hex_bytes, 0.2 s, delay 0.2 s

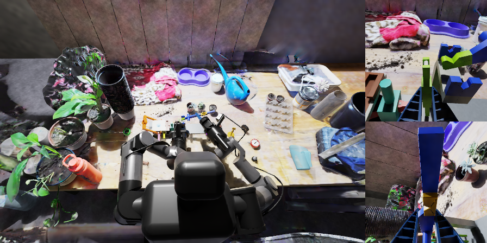R 96 977 619, -49 19 85, 39 92 2, 20. L -12 1074 610, 0 26 97, 99 -14 4, 12. Camera 1154, 1 86 51, 100 -1 0

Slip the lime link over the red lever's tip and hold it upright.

800800800800800800FFF7F88018038037F97F9FFF
